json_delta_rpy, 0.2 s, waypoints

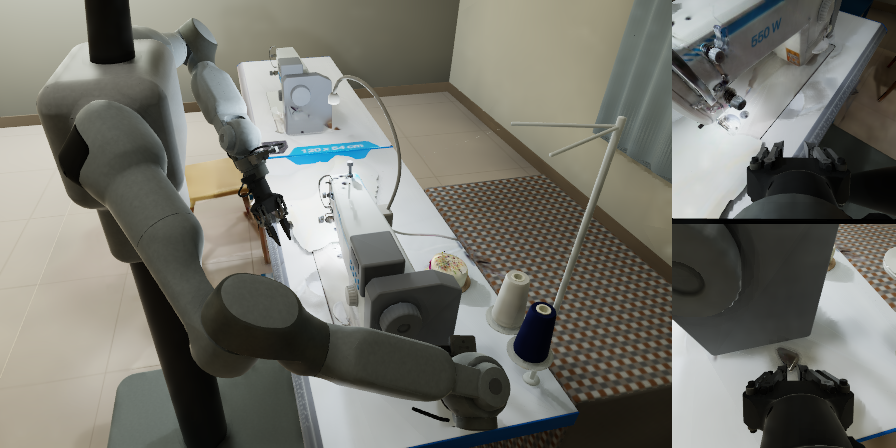R 526 -356 12, 13 60 -79, 98 -21 0, 18. L 279 116 74, 31 -45 -84, -82 -57 1, 36. Camera 191 -940 857, 17 80 -57, 98 -21 0

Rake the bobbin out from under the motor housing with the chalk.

{"right": {"position": {"x": 0.3, "y": 0.5, "z": -6.6}, "rotation": {"roll": 0.1, "pitch": 0.0, "yaw": 0.0}, "grip": 0.14}, "left": {"position": {"x": 0.2, "y": -0.2, "z": 0.4}, "grip": 0.39}}
